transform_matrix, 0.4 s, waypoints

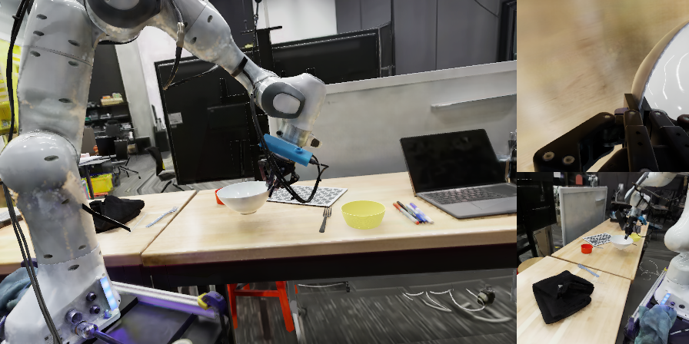R 430 -289 101, -3 46 -89, -2 89 46, 7. Camera -378 -590 367, 90 37 -23, 35 -93 -12
matrix: -0.999 -0.022 -0.029 0.430 -0.033 0.890 0.455 -0.289 0.016 0.456 -0.890 0.101; gripper: 0.007

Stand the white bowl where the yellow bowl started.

matrix: -1.000 -0.004 -0.008 0.415 -0.007 0.883 0.469 -0.111 0.005 0.469 -0.883 0.093; gripper: 0.000
